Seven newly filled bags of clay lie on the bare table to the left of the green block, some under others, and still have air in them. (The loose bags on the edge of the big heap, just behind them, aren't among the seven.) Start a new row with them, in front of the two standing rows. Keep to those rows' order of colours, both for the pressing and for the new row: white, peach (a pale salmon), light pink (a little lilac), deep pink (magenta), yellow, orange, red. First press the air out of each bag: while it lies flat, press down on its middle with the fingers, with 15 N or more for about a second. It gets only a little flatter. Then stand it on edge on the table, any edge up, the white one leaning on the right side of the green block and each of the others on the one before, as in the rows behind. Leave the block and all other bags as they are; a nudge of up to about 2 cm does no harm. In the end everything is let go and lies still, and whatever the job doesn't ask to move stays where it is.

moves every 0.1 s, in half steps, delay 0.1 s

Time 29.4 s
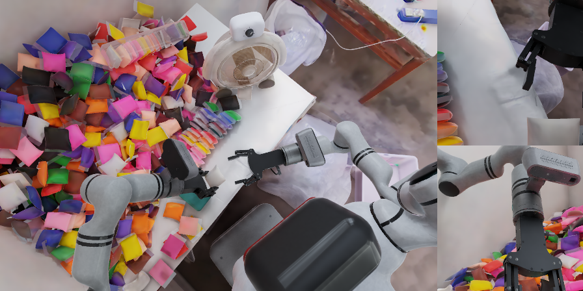C575 R508678278404503473473500596064e605649259 L494684272559579517546484413047e441625207

L520498511523520480490
L515500507523518480490
L515500507523516480490
L513502503518512484490
L512500502513510487490
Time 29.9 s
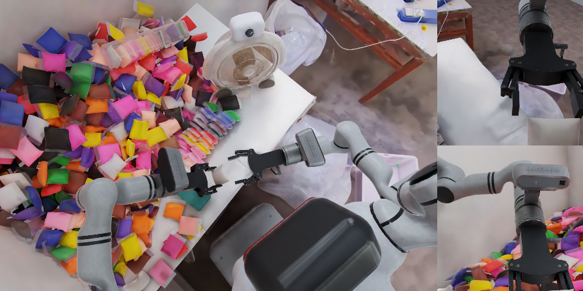C575 R508678278404503473473500596064e605649259 L497684275573565521529499404047e444630206

L509500502506504492490
L509500502
L509500502
L506502502
L504502501
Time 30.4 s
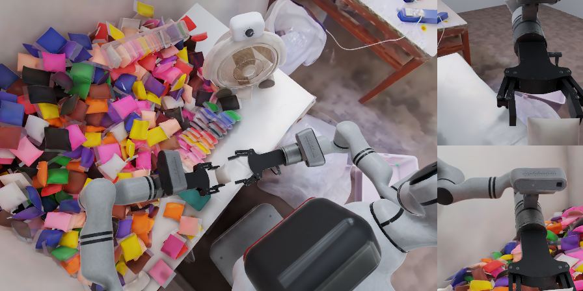C575 R508678278404503473473500596064e605649259 L499684275576561522527501404047e445631206

L506502502
L504502501
L503504500
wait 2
R497500497
R493500497
R491500495
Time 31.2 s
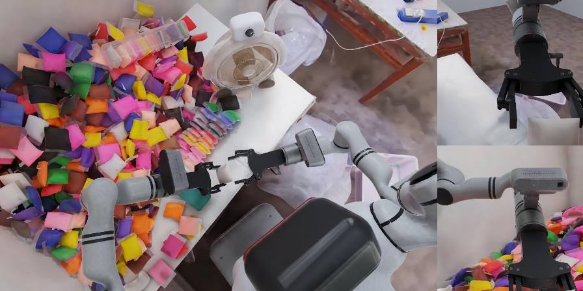C575 R508678278404503473473500596064e605649259 L500684275576561522527500404047e446631206

R491500495
R491498495
R493500497e512494504
R493500497e515494507
R494500501
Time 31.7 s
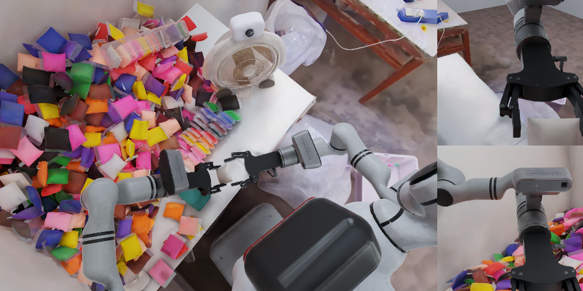C575 R505678277404503472472501596064e605649259 L500684275576561522527500404047e446631206

R494500501
R494500498
R493500497
R493498497
R494500498e511494506
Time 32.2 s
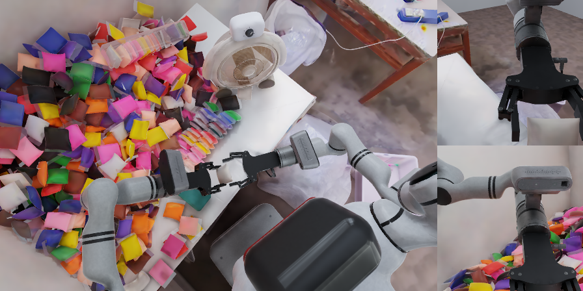C575 R504678276404503473473500596064e605648259 L500684275576561522527500404047e446631206

R494500498e512494507
R496500502
R497500500501502498464
R498500499500500500464
R498502499500500500475
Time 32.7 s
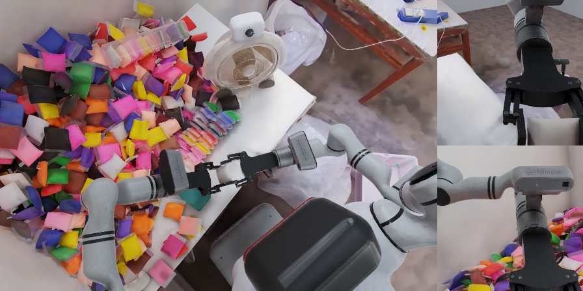C575 R503677276404503473473500596048e606648260 L500684276576561522527500404047e446631206

R497502500500500500481
R500502500500500500482e508496506
R500500500500500500482e509496508
hold
hold
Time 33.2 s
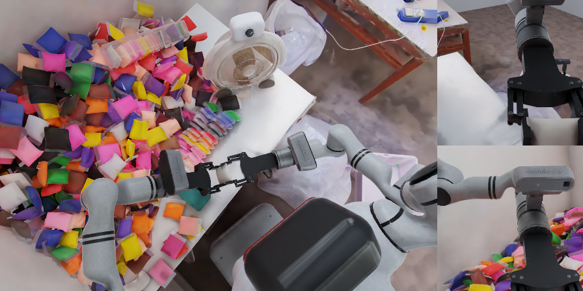C575 R502678276404503473473500596047e607648261 L500684275576562522527500404047e446631206

hold
hold
L500498500500500500517
L500498500500500500517
L496496499500500500514
L493496499
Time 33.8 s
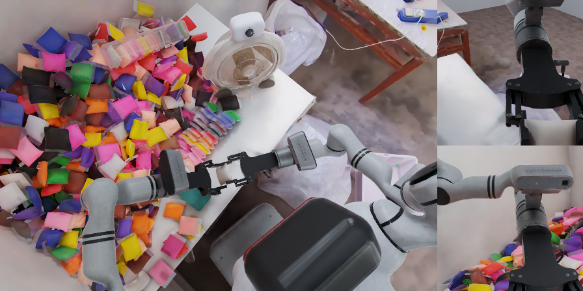C575 R503678276404503473473500596047e607648261 L500684275576561522527500404063e446631206

L488494498
L487492497
L490496500
L494498501
hold
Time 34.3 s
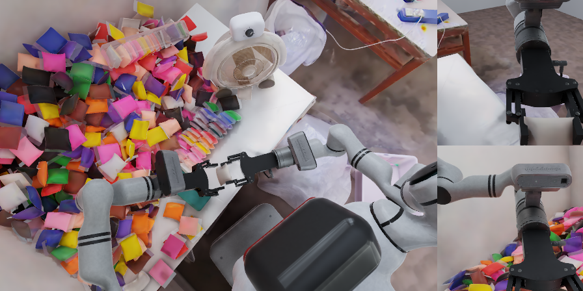C575 R503678276404503473473500596047e607648261 L498683275576561522527500404063e444630206

hold
L496502499499502504500e497494503
L491508495500506516500e489482507
L482514488499512530500e477466510
L467518484500518541500e469450516
L456520478501520550500e465434518
